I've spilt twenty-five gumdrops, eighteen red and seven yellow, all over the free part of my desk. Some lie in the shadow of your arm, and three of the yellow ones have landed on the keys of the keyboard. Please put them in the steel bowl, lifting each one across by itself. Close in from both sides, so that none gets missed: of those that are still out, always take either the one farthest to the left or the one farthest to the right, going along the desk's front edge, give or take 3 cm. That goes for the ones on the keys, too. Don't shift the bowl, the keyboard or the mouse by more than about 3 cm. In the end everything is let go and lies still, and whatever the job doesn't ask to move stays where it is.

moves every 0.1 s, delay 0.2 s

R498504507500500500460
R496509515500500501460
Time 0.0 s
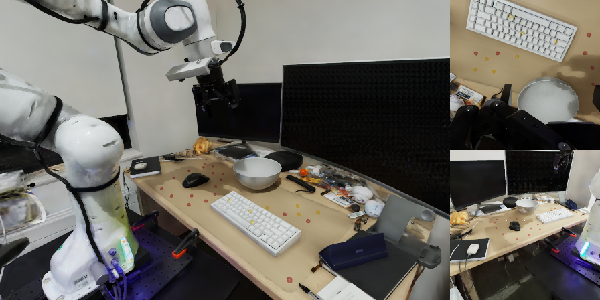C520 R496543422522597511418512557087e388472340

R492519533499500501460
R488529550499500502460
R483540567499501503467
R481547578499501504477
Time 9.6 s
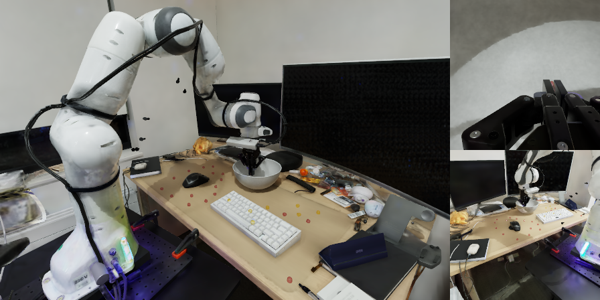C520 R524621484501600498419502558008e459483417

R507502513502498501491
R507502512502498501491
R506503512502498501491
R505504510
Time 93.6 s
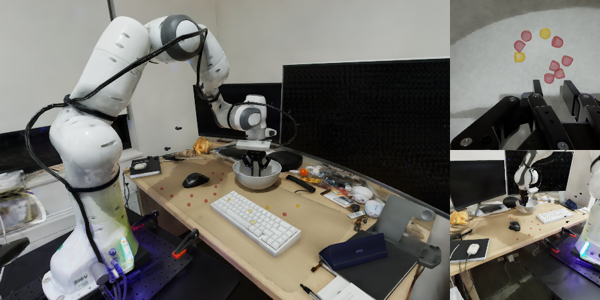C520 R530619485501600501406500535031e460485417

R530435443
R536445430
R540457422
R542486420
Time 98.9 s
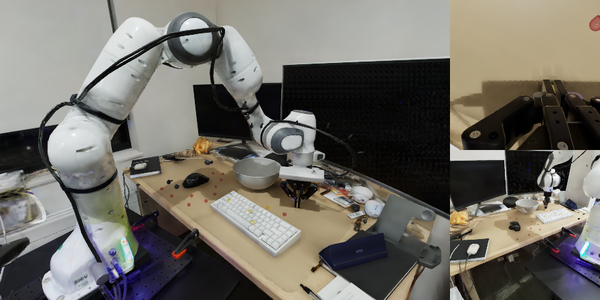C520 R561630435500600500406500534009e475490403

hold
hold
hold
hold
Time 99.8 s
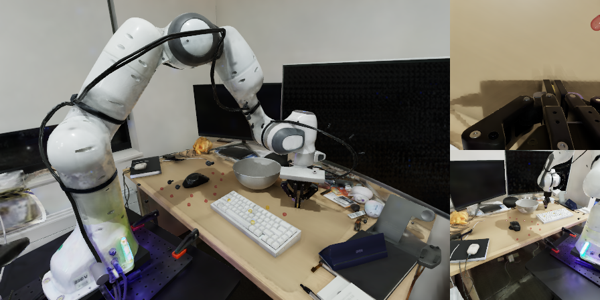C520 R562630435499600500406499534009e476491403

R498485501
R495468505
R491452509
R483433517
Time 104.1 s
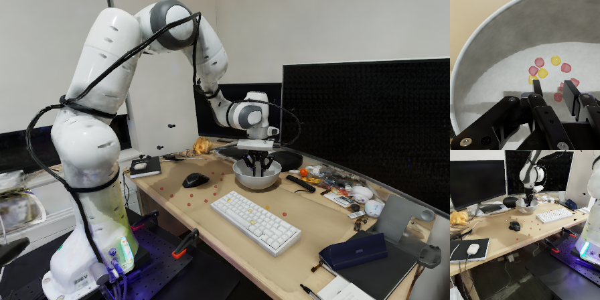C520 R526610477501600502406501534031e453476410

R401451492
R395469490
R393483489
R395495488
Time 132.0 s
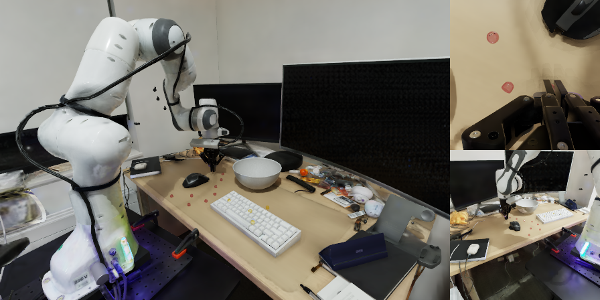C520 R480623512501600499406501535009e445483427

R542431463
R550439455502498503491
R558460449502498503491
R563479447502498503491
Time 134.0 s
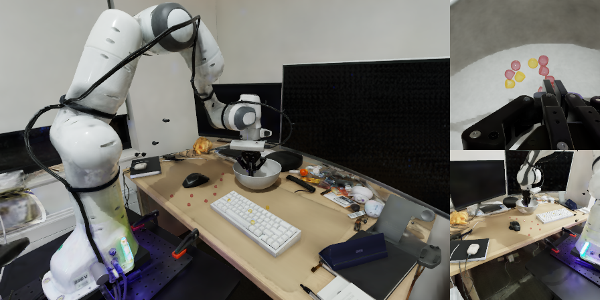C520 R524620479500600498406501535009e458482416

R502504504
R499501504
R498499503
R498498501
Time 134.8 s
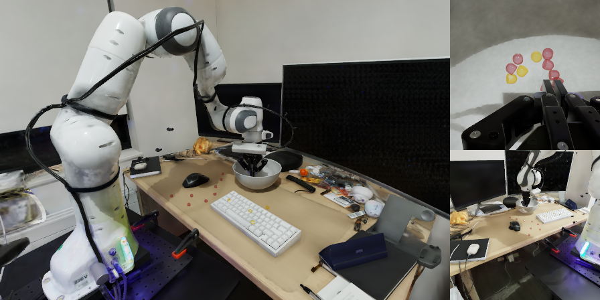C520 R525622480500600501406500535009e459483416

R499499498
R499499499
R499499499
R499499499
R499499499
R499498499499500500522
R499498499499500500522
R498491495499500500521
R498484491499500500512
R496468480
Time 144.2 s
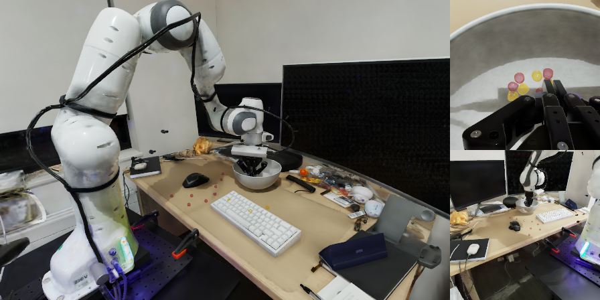C520 R523622475499600502406498533007e458480413

R502500502
hold
R501501498
R501501497
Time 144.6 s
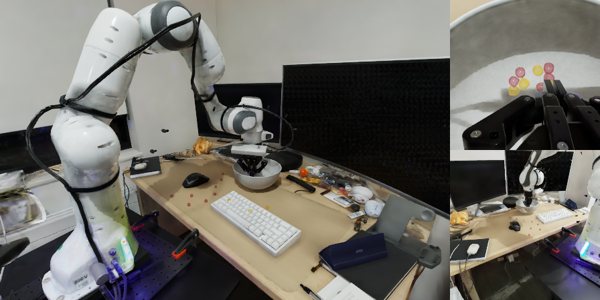C520 R524622476500600502406500534007e458481414

R501500497
hold
hold
hold
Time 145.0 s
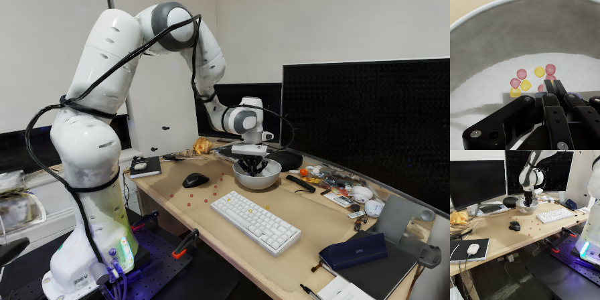C520 R524622475500600500406500535007e458481414

hold
R499499500501500500524
R499499500501500500524
R498492501501501500523
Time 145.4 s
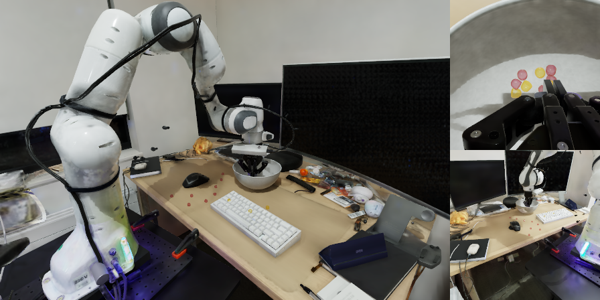C520 R524622475500600500406500535008e458481414

R497484502501501500513
R491466508501502500500
R485450513500504500500
R471435525500505500500
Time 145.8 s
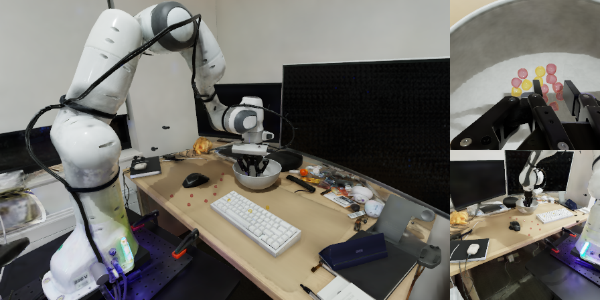C520 R524620476500600500406500535031e457480414

R460428534500506500500
R447438544501506500500
R439451550501506500500
R437481551500506500500
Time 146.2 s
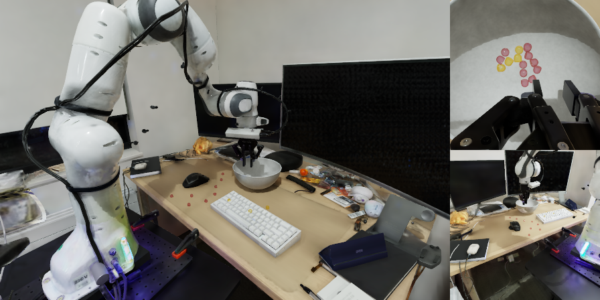C520 R516602486500600500408500539031e449475412

R440507551500507500500
R453535542499507500500
R465554535500507500500
R482561526501506500500
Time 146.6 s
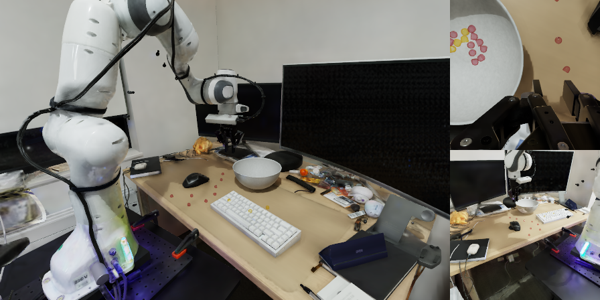C520 R496598501500600500411500545031e443473415

R492561520502505500500
R500548514502504500500
R503535512502503499500
R503519511502502499500
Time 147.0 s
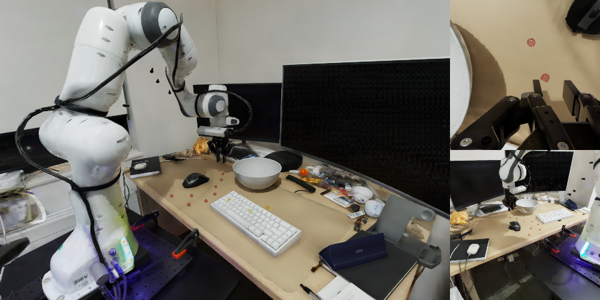C520 R490615506499600498413500549031e445479422

R503508509502501499500
R502502508503501499500
R502500507503501499500
R501500506
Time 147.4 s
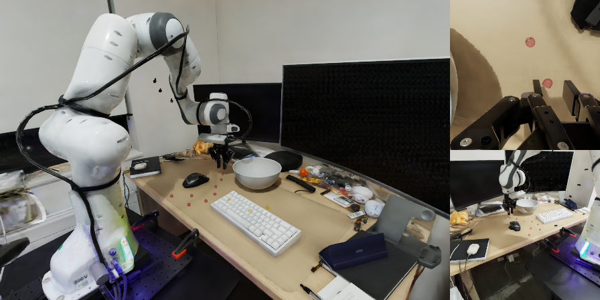C520 R490620507499600498413500550031e447482426

R501501505
R500501504
R499502502
R499502501
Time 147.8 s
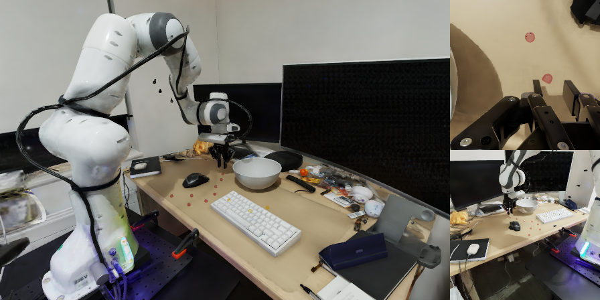C520 R491620508500600500414500550031e447483426

R498502499
R499501499
hold
R500499498
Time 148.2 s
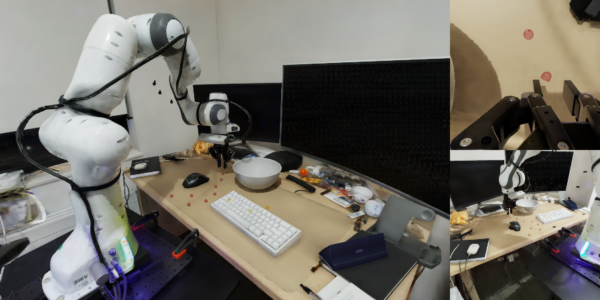C520 R491620509500600500414500551031e447483426

R500499498
R500499498
R500499498
R500499498
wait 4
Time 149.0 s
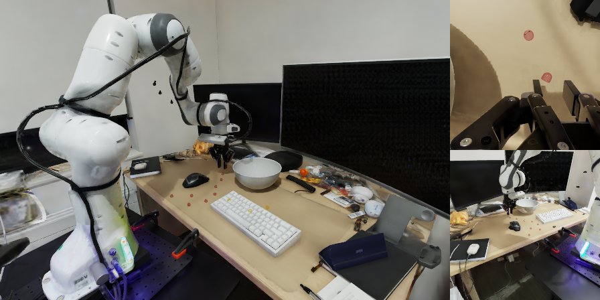C520 R491621508499600501414499551031e447483426

R500503501
R501507501
R501515502
R501522502
R502525503
R502525502
R502520502
R502514501
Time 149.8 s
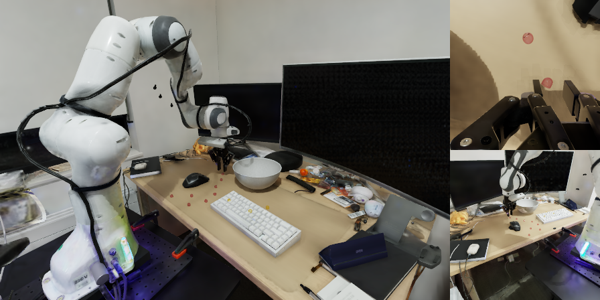C520 R490625508499600501414499551031e448485427

R503509502
R503505502
R503504502
R503504502
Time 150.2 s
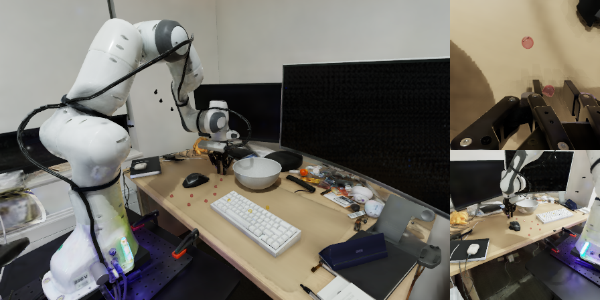C520 R490628508499600501414499551031e449486429

R503504502
R503504502
R503504502
R503503502
R503502502499500499469
R503501503499500499469
R503500502499500499472
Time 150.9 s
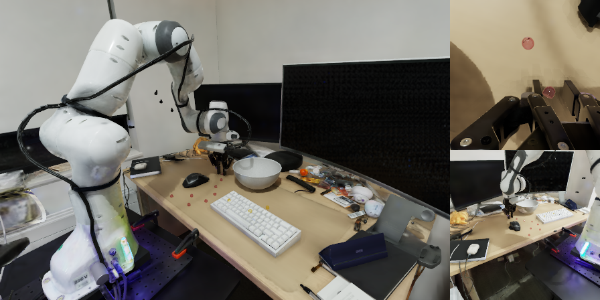C520 R490629508499600501414499550027e449487429

R502500501499500500483
R500500500499500500491
R499500499499500500491
R498500499499500500491
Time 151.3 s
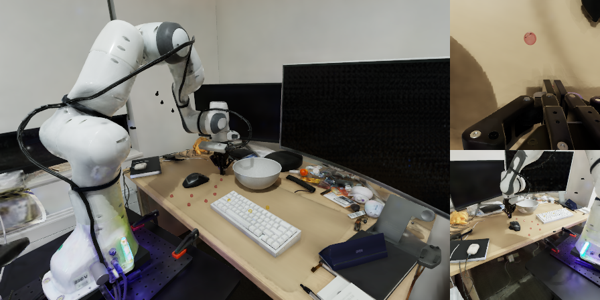C520 R491629509500600501414500550008e449487429

R498500499
R498500499
R498500499
R499500499
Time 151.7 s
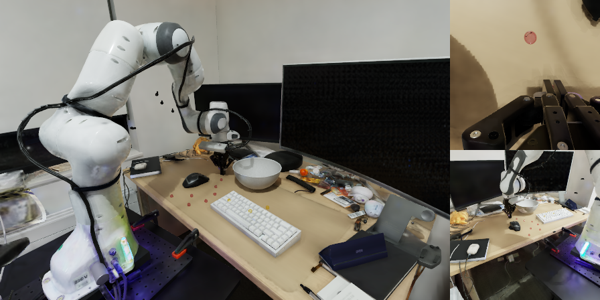C520 R491629509500600500414500550008e449487430

hold
hold
hold
R501491498
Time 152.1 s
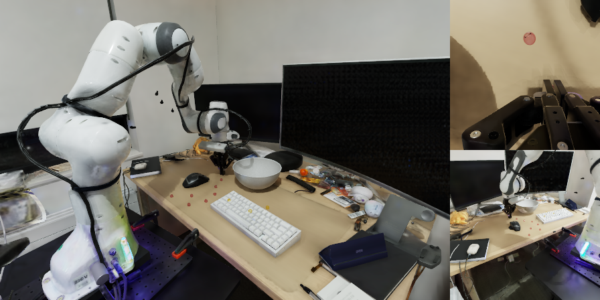C520 R490629508500600500414500550008e449487430

R503482498
R507461494
R511441491
R521421482
R528408474
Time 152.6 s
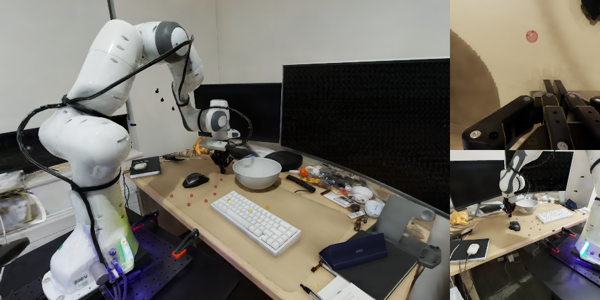C520 R492624508500600499414501551008e448485427

R541417462
R550432454502498502491
R555471449502498502491
R557505448502498502491
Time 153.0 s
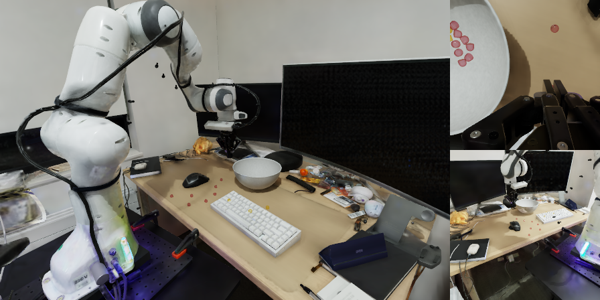C520 R505600501502600498415503552008e446477418

R549539455502498503491
R541560464502498502491
R530566479503497501491
R521565489504497501491
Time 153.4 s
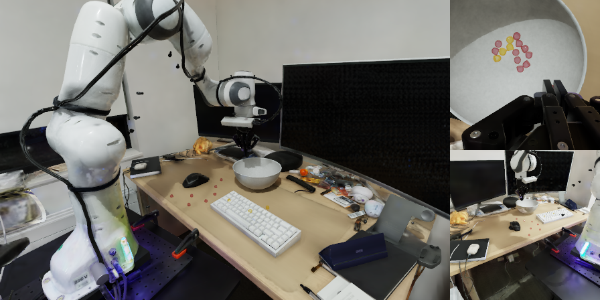C520 R523605484500600497415502553008e452478414

R513550497504497501491
R511535502505498500491
R509517505505498499491
R508505507505498499491
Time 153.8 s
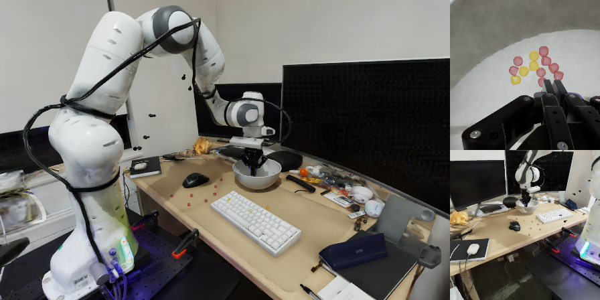C520 R526622481499600496415501552008e458483418

R506499506505498500491
R505497506504498500491
R504498504504498500491
R504499503504498500491
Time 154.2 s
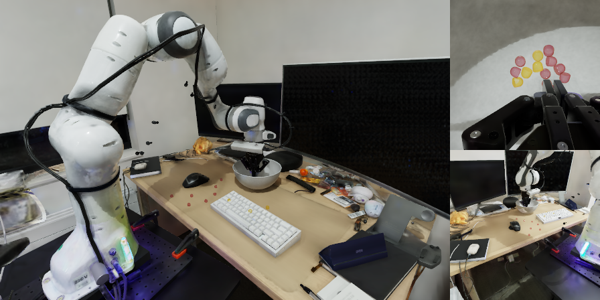C520 R527622481500600497414501552008e460485419

R503500503504499500491
R502500502
R499501501
R497501501
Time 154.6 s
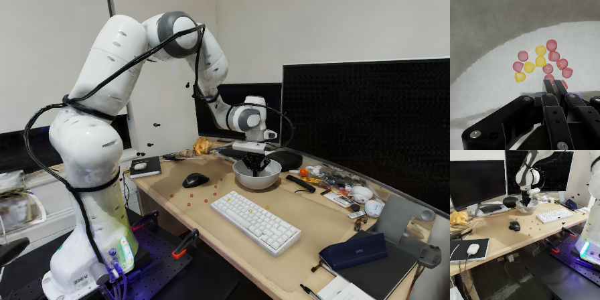C520 R529622482500600500414500551008e460485418

R496501501
R497501500
R498501499
R499500498
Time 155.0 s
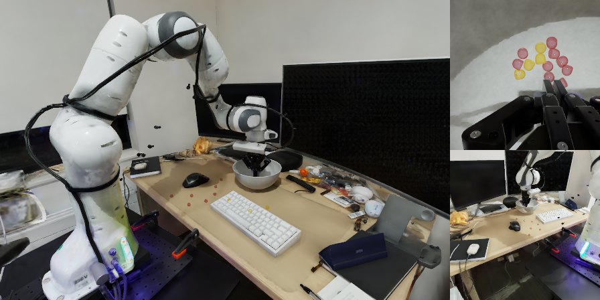C520 R528622483500600501414499551008e460485418

hold
hold
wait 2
R500499500500500500522
R500498500500500500522
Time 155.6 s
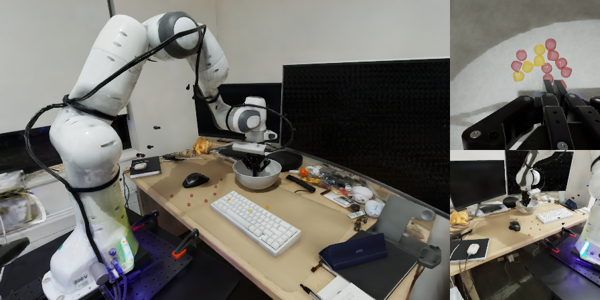C520 R528623482500600501414499551008e460485418

R500491497500500500522
R500483494499500500512
R501465482
R501450469
